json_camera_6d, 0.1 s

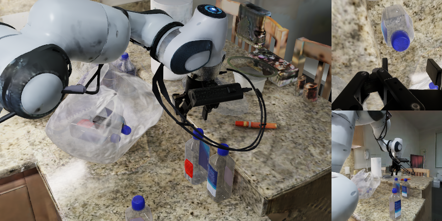R 80 22 1167, -6 71 70, -95 17 -26, 61. Camera 886, 0 -83 -56
{"arm": {"position": [0.080, 0.022, 1.167], "rotation": [0.306, 0.679, -0.667, -0.950, 0.171, -0.262], "gripper": 0.061}}

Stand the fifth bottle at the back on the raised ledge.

{"arm": {"position": [0.090, 0.030, 1.154], "rotation": [0.264, 0.653, -0.710, -0.964, 0.168, -0.204], "gripper": 0.060}}
